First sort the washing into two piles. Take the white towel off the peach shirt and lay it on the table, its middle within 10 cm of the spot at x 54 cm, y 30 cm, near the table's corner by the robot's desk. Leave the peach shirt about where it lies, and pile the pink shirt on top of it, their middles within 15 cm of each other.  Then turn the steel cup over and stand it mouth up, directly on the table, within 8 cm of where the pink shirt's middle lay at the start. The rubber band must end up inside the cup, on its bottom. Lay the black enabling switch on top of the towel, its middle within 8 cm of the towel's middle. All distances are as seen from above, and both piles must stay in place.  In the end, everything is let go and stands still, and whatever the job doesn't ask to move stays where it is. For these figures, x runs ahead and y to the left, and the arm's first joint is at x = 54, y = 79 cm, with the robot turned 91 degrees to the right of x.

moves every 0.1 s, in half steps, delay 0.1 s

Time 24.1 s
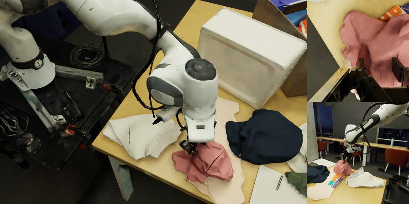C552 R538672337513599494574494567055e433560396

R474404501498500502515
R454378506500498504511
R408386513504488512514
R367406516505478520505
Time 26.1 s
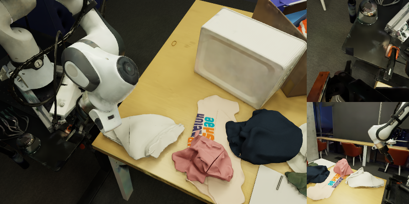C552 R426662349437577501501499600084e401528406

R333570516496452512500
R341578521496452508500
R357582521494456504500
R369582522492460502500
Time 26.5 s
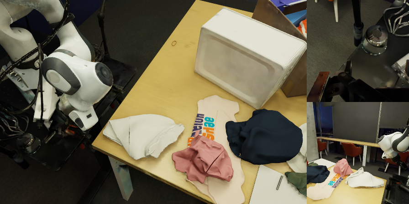C552 R400674353430570487479497598084e398527406

R403568519492468498500
R432556514494474496500
R468536505496484494500
R494522496496490492500
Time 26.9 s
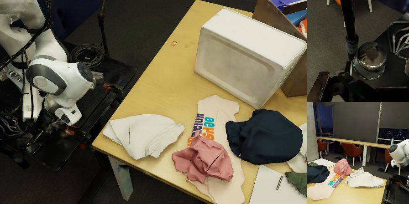C552 R385682357430568477466496594084e397527404

R508514490494494492500
R512510488494496492500
R512510488494496492500
R512510488494496492500
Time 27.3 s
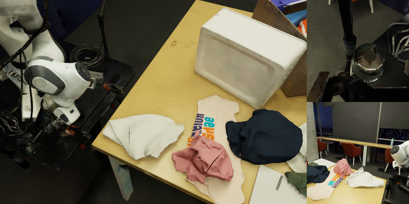C552 R385682357431568476464497593084e398528404

R508508490496498492500
R504506494
R500504498
hold
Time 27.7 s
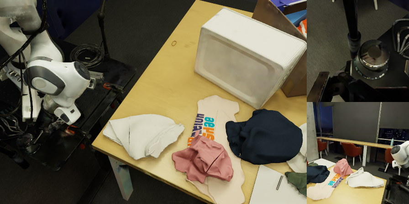C552 R386683355433570474464500593084e398528404

hold
hold
R488512496
R476526491
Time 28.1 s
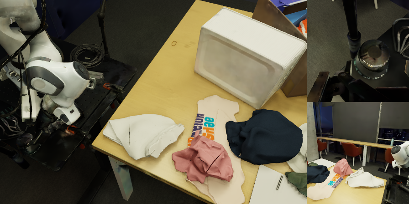C552 R386683355433570474464500593084e398528403

R462542487
R453554482
R455552482
R463548481
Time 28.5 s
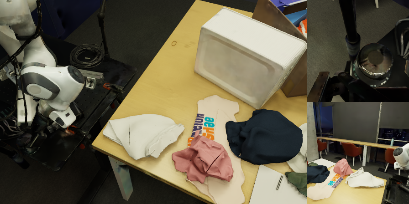C552 R379689354434570474463500593084e400531399

R481532481498500502460
R495518482498500502460
R505508484498498502460
R506504486498498502460
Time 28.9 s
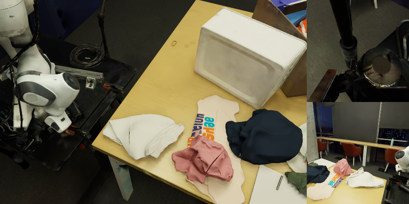C552 R376693353433570475464499593069e402534395

R508498488498498502460
R508498488498498502460
R508498488498498502460
R508498488
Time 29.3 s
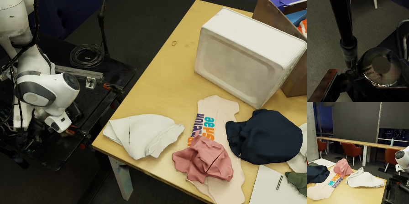C552 R376693353433570475464499593069e402534395

R508498488
R508498488
R508498488
R506498492
R502498496
hold
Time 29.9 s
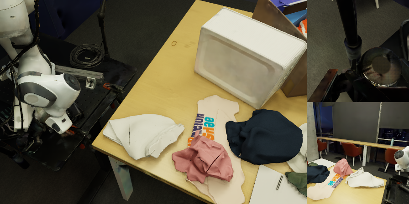C552 R377693352434570474463500593069e403534395

hold
hold
R504486498500504500490
R510472494
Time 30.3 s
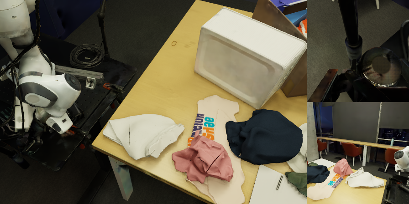C552 R377693352433569473463500593069e403534395

R541470481502518500490
R569470468502530500490
R595474461502546498490
R607482458504558498490
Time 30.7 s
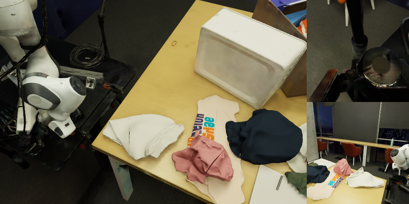C552 R384689348430569481475502597069e404535395

R591494473504570498490
R572508486506576498490
R552518500508580498490
R538522505508582498490
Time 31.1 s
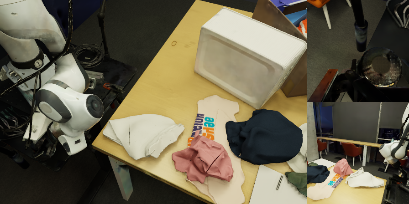C552 R398687346428569506511503599069e408539392

R534520507506580498490
R532516507504576498490
R528520505502558498490
R522526503502542498490
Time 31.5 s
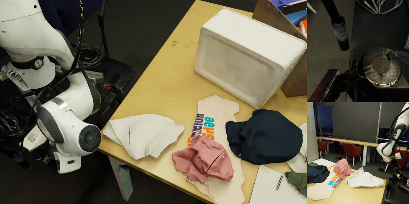C552 R402690347436569533546501589069e410545385

R516520503502526498518
R510512502502516500518
R508504502500510500518
R508498500500508498511
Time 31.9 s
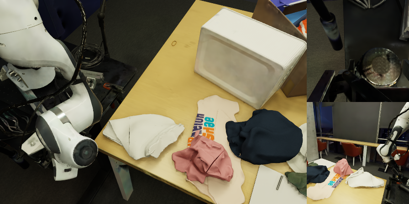C552 R403693348438569537552500585084e411548382

R508496500500508498500
R506494500500508498500
R504496498500508498500
R500496500
